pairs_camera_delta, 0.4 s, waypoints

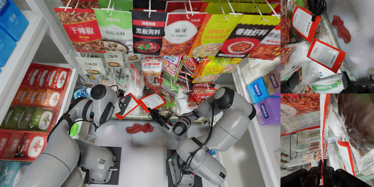R 73 129 1173, -72 -61 33, -16 62 77, 5. L -132 60 939, 13 20 97, -44 89 -12, 90. Camera 1277, 1 -45 -89

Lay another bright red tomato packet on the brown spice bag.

R: position x=+10 y=+13 z=+35 rotation rx=+4.6 ry=+11.0 rz=-5.8 grip=-5 | L: position x=+0 y=+0 z=+0 rotation rx=+0.0 ry=+0.1 rz=-0.1
